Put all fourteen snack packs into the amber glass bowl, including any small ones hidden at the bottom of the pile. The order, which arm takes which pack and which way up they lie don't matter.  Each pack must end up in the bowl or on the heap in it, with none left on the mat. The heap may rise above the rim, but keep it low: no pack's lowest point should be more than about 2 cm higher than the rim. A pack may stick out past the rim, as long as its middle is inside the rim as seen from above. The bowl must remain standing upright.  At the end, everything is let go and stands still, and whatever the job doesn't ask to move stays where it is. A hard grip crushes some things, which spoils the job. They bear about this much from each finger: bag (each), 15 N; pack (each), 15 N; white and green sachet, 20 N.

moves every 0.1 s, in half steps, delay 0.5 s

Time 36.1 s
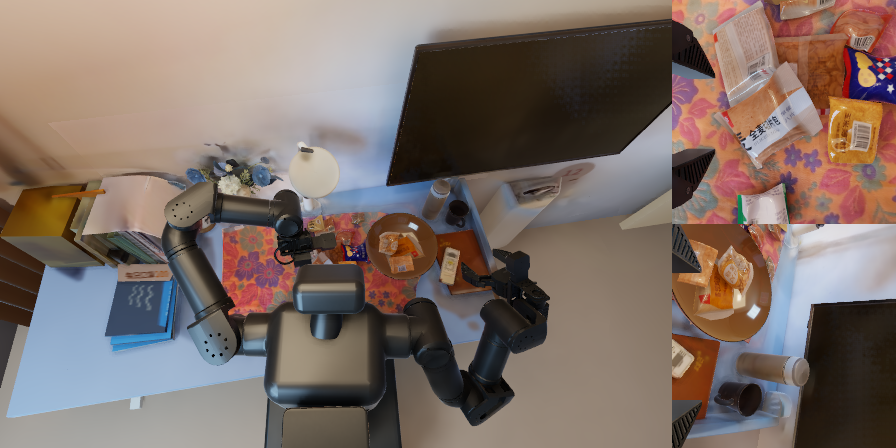C562 R604755357470558576593498538108e587770259 L466792361493599511515512402067e404688352

L348436488508512549500e528444469
L402452491504506531500e519464478
L458478497503502512500e507484489
L490494501
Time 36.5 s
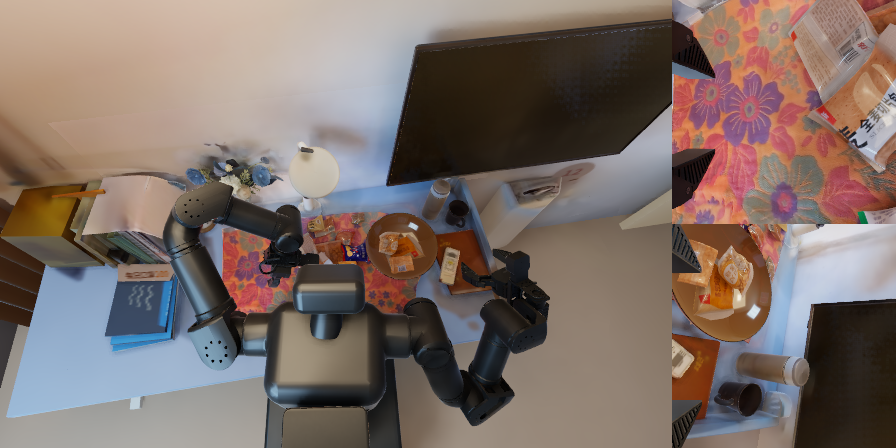C562 R604755357470558576593498538108e587770259 L434791357459588523492522403067e411677350

hold
hold
hold
R500500502e500500502
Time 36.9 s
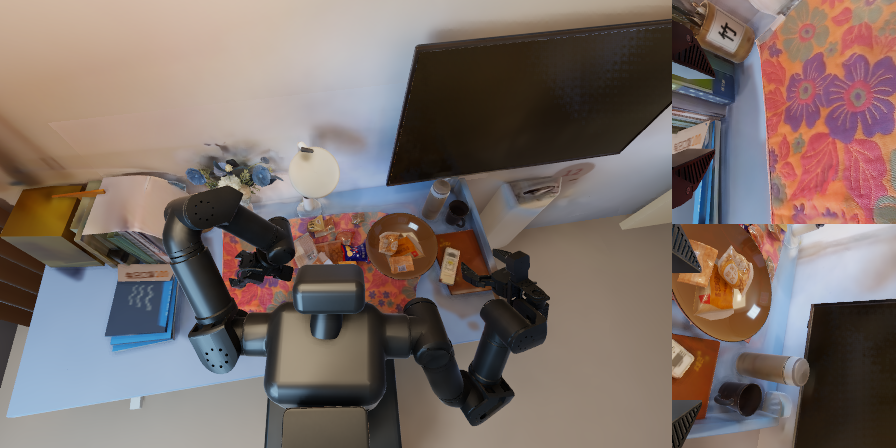C562 R604755357470558576593498538108e587770259 L409781355438572531478522405067e416667345

R497504508500498498500e497504506
R494508517502494498500e495508511
R489512527504490498500e492512517
R488516537504488496500e489516525
R481520544505484495500e488520531
R470524553507480493500e484522536
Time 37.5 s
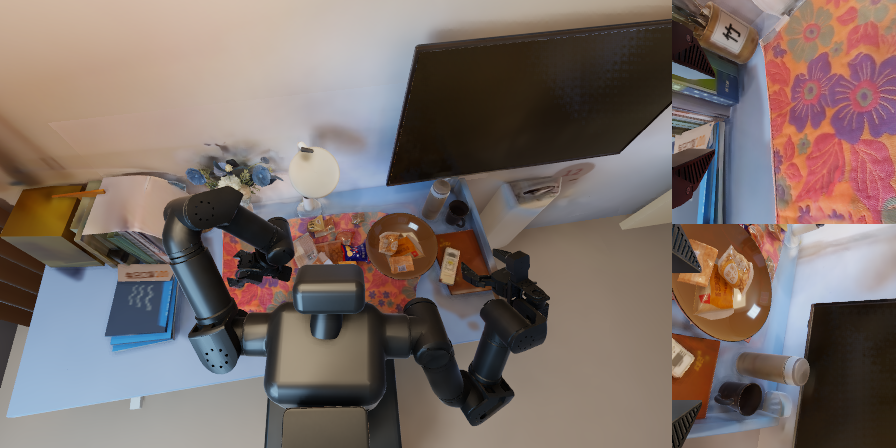C562 R604756358470558576593498538108e587770260 L408781355438572531478522405067e416666344

R463528560507478493500e481524540
R452532569507474491500e479524546
R439534575507470489500e476524552
R422536578510468487500e473524555
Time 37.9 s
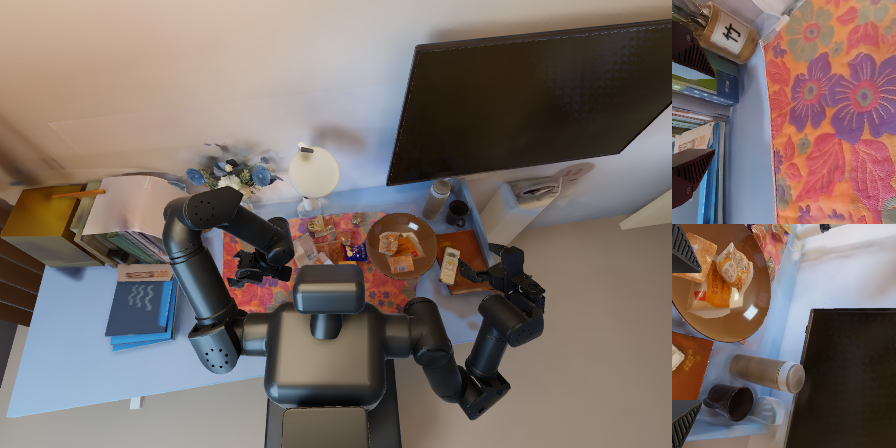C562 R602758363467557575589494544108e585772264 L408781355438572531478522405067e416666344

R408536582510464483500e469522559
R392536582510460479500e468520565
R374532582513456477500e468516569
R358530578515452476500e466512568
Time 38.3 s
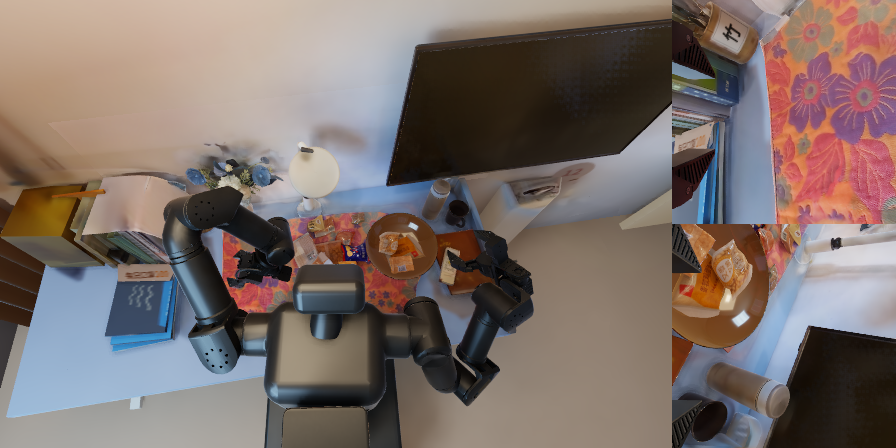C562 R595764376459556572580485558108e582776272 L408781355438572531478522405067e416666344

R345528572515448472500e465510572
R334526563518446470500e463506574
R323522550520442466500e461502574
R317522535521440462500e461498572
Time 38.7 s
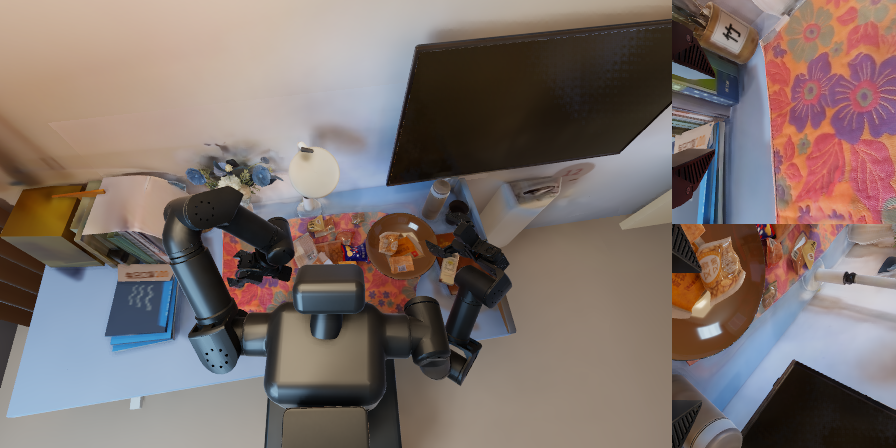C562 R576771392450558564560469574108e576780284 L408781355438572531478522405067e416666344

R314520521523438460500e459492572
R316522507527436459500e460490568
R324524493529436457500e460486564
R333528481529436455500e461484562
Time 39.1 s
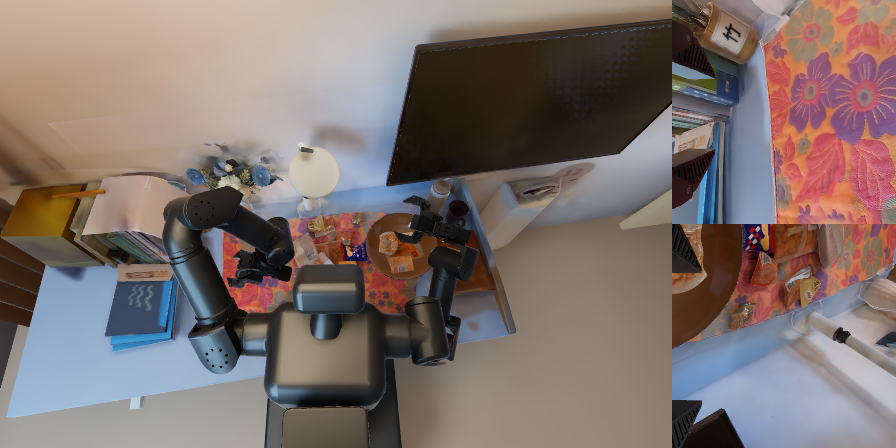C562 R546777405443564552521451584108e569782297 L408781355438572531478522405067e416666344

R346530470530436453500e463480558
R365534462530438453500e463478554
R384538458532440453500e466478548
R402542456531442455500e469478545
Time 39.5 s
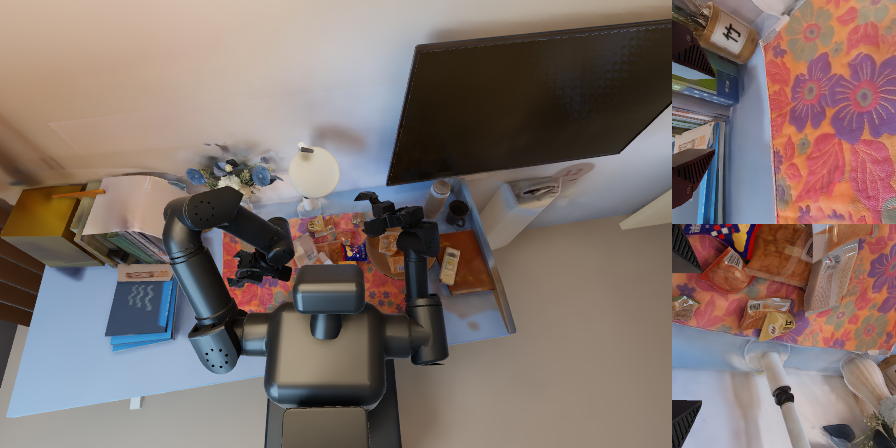C562 R510783408444573538469438572108e561781311 L408781355438572531478522405067e416666344

R420542458529444457500e471476541
R438542465527448457500e471476539
R453540470527454459500e474478533
R467538474525458463500e479480528
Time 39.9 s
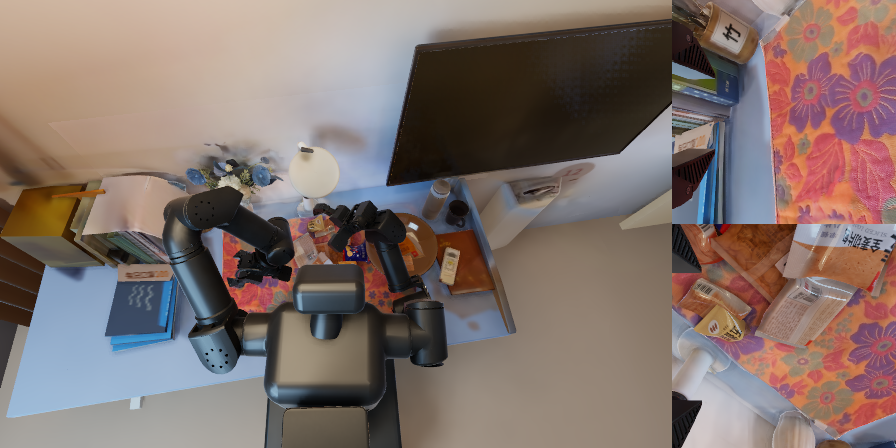C562 R482790402455583533424445535108e554777322 L408781355438572531478522405067e416666344

R478534479520464468500e481482524
R486528486517470472500e484484520
R491522491515476478500e488488515
R495514493510482483500e491490511
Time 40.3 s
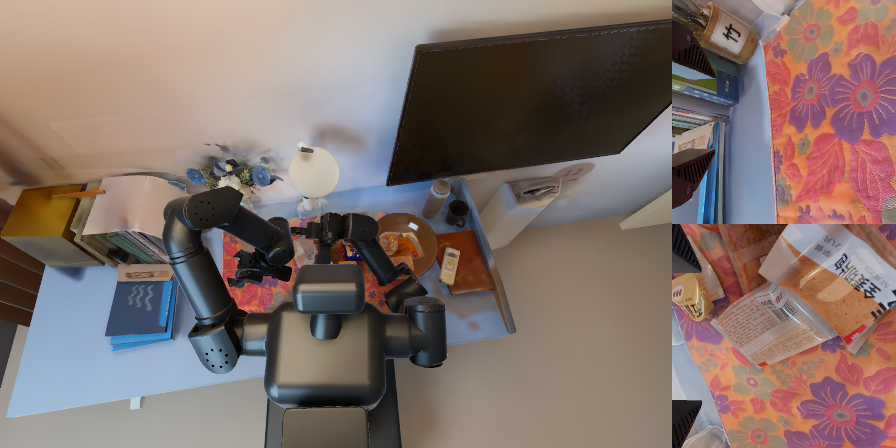C562 R467799395469588536405469493108e549773329 L408781355438572531478522405067e416666344

R498508498505490491500e495494507
R498502500502496496500e498498504
hold
hold
